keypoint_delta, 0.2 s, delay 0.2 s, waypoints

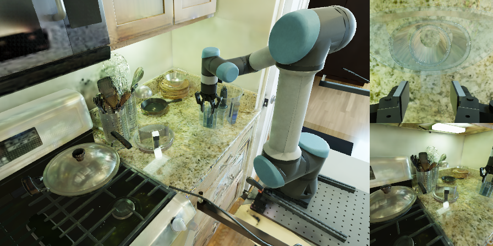R 111 628 981, 1 100 -1, 90 -1 -44, 40. Camera 755, 0 59 81, 100 0 0

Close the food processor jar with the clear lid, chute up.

R388467456516500515483500486
